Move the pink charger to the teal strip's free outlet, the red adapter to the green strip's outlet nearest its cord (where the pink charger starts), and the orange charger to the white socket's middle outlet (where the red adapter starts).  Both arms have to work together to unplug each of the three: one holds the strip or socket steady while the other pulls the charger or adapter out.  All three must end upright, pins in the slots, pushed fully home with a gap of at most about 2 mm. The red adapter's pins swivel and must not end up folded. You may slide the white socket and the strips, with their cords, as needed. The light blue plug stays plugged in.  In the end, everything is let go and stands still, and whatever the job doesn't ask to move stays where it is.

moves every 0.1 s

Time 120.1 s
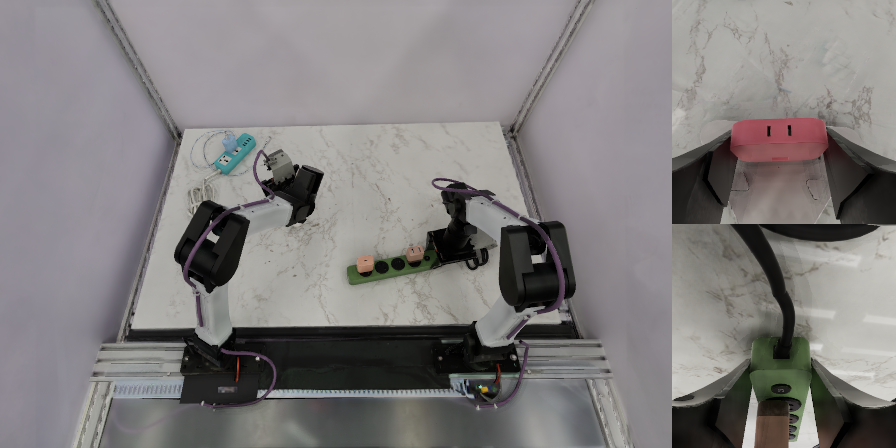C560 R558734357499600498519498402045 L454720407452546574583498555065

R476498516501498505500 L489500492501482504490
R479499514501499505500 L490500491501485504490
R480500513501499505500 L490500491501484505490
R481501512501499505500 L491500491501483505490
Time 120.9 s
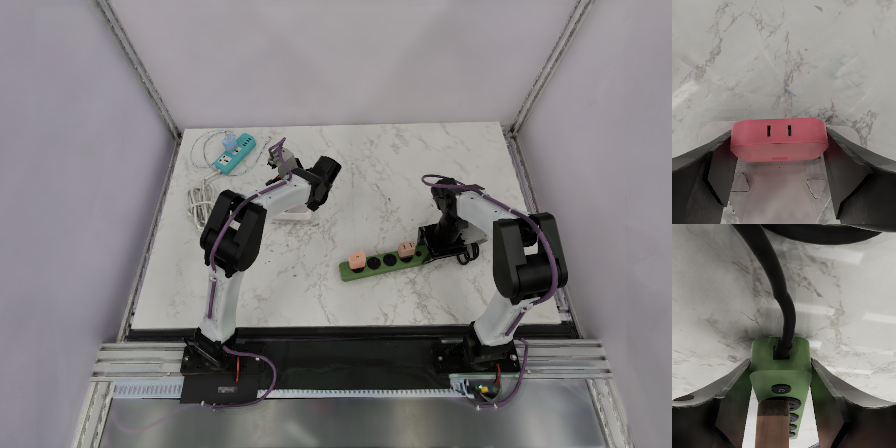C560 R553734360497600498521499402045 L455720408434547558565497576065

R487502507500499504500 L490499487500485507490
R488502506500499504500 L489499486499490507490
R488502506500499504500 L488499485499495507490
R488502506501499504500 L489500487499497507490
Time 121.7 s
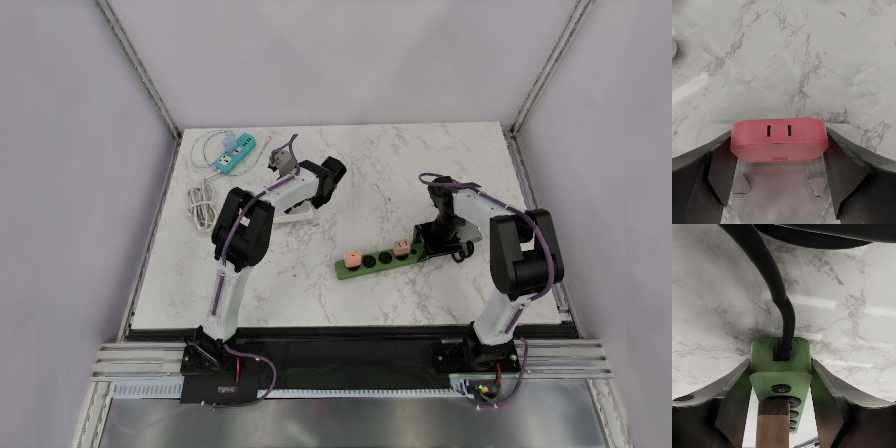C560 R550734362493600498522499402046 L454720405427545551557498582065

L495500497500500505490
R501501499 L496499499500500503490
R502501499 L498500500
R502501499
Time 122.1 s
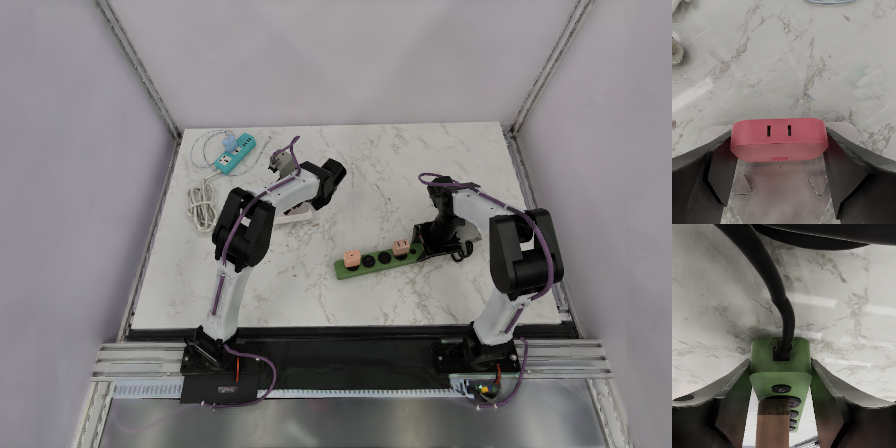C560 R550734362492600498522500402045 L453720405426543551556499583065

R502501499
R502501499
R502501499
R502501499
R501501499
L499500500499500500520
L499500500499500500520
L499500500499500500518
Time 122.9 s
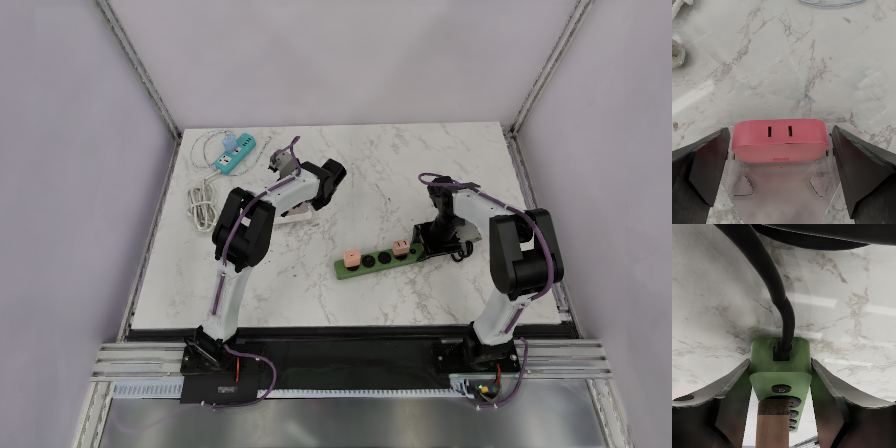C560 R550734362492600498522500402045 L453720405425543551556500583083

hold
hold
hold
hold
L505492498
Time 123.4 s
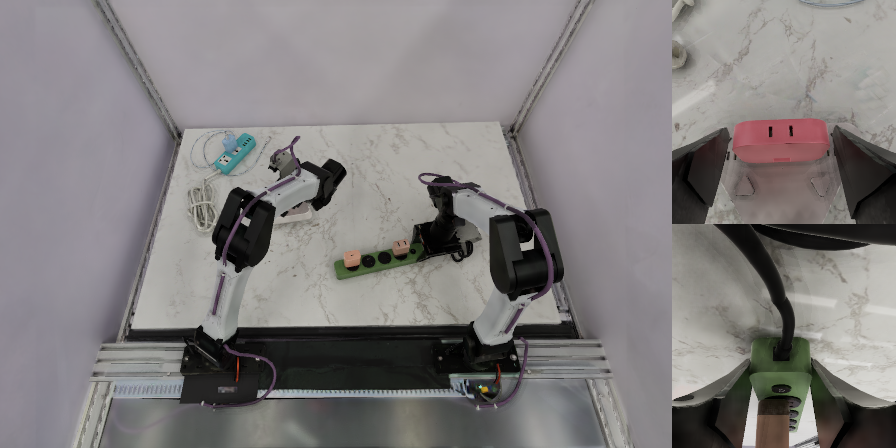C560 R550734362492600498522500402045 L452720405425542551557501582084

L508482496
L512467494
L517455492
L524456486502507498476
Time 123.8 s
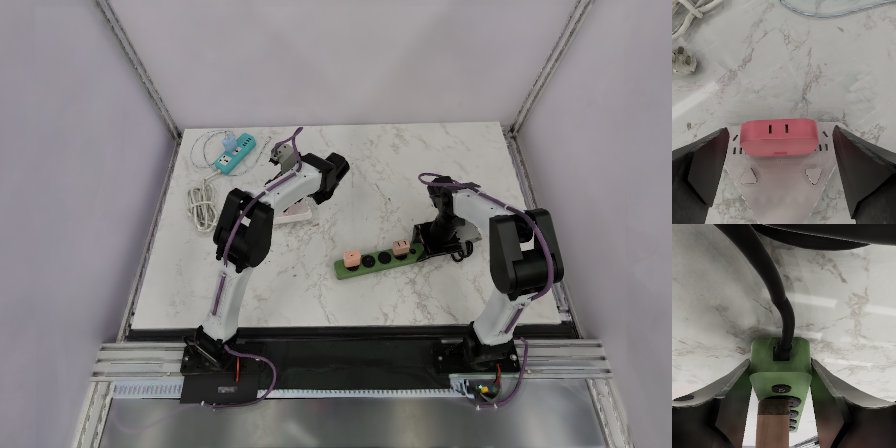C560 R550734362492600498522500402045 L455711404425542551557501582081

L527463480500514499476
L527476476499520499482
L528475481501524497500
L530476488504527494500
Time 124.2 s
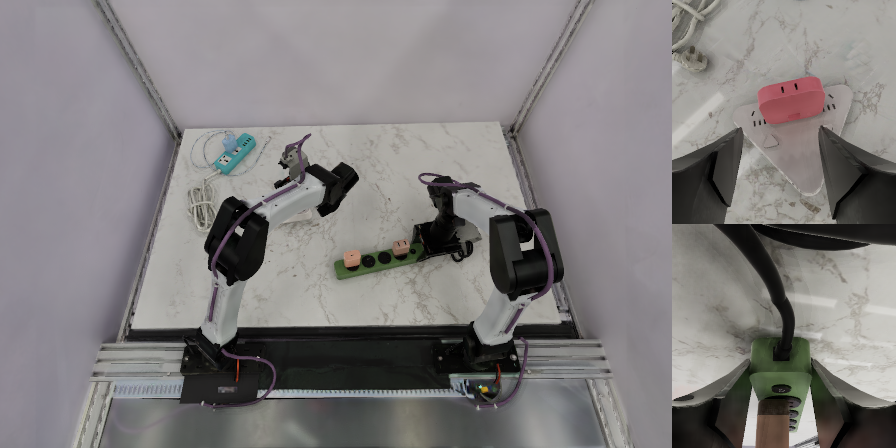C560 R550734362492600498522500402045 L461708395433542561571510570061

L534480492504528492500
L538485494503529491500
L543486495503530491500
L544486495502531491500
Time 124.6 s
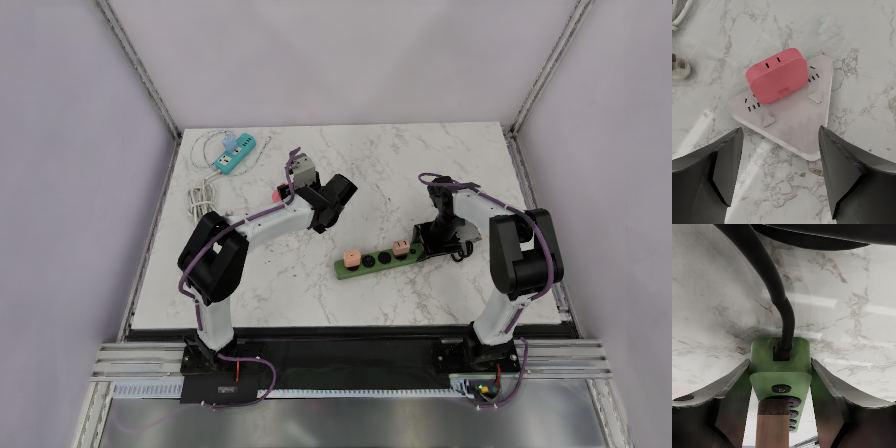C560 R550734362492600498522500402045 L466707390450544575586512550061

L544485493502532491500
L544483493502533490500
L544483492503533490500
L545483491503533489500
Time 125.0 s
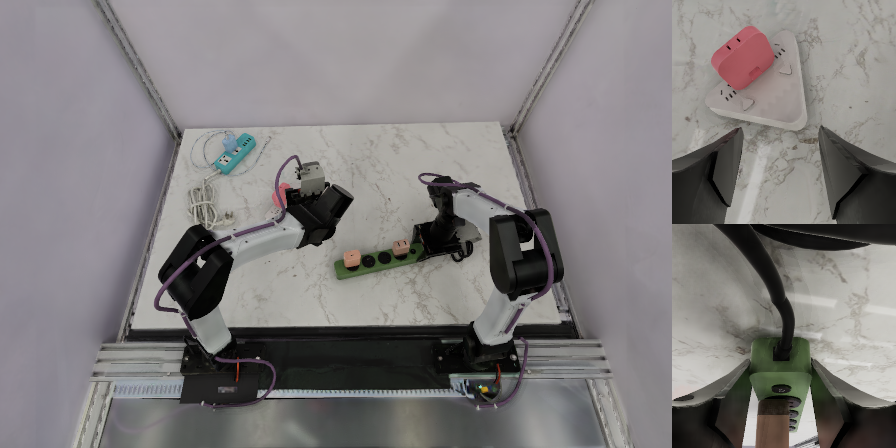C560 R550734362492600498522500402045 L474708386472547584596512525061

L546482490502534489500
L547482488502534490500
L547481487502534490500
L547481485502535490500
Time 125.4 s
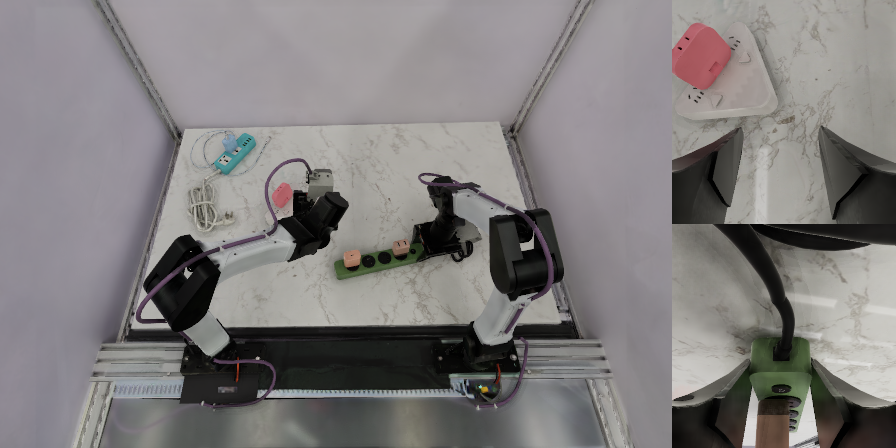C560 R550734362492600498522500402045 L481708381496551586599511498061

L547481485502535490500
L547481484502535489500
L548479483502535489500
L548479481502536489500
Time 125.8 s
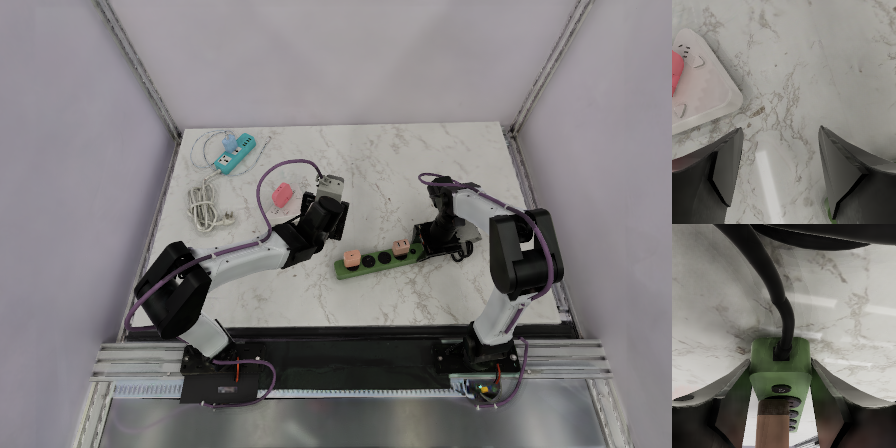C560 R550734362492600498522500402045 L488708377516553583596510475061

L548478480502536489500
L547478478502536489500
L547477477502536489500
L547477476502537489500
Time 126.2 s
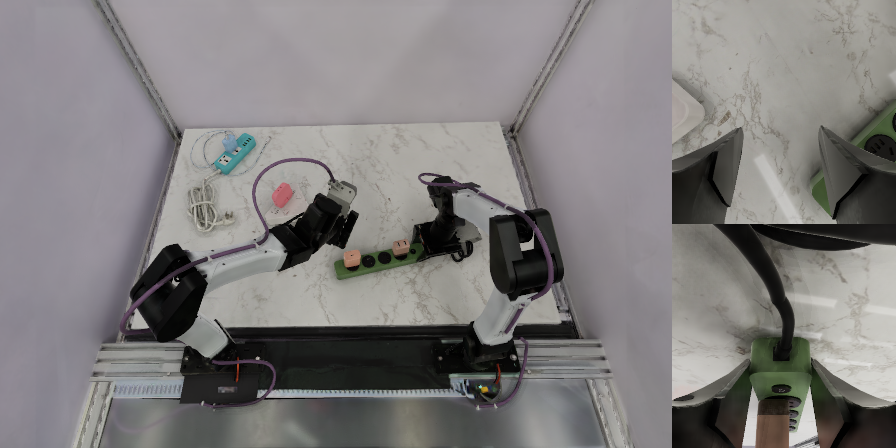C560 R550734362492600498522500402045 L497709372541557572584507446061

L546476476502537489500
L546475475502537488500
L545474476502536488500
L545473476502536488500
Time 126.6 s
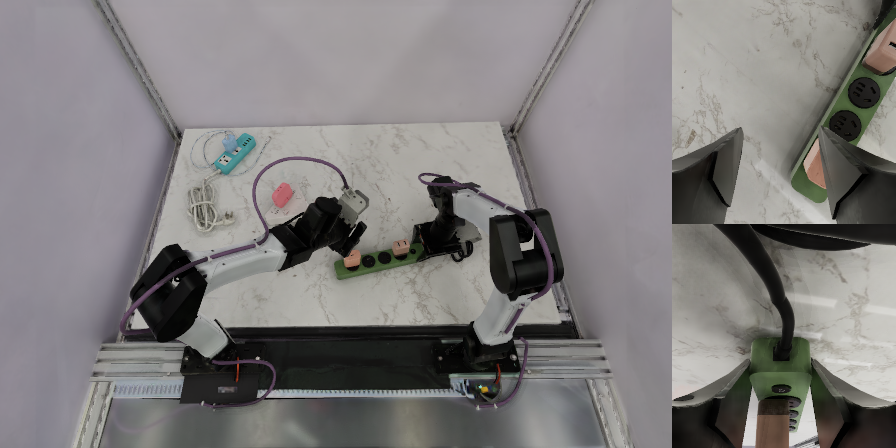C560 R550734362492600498522500402045 L505710365559559555566504425061

L546472477502536488500
L549474478501537489500
L550479477500537490500
L548487481500532491500
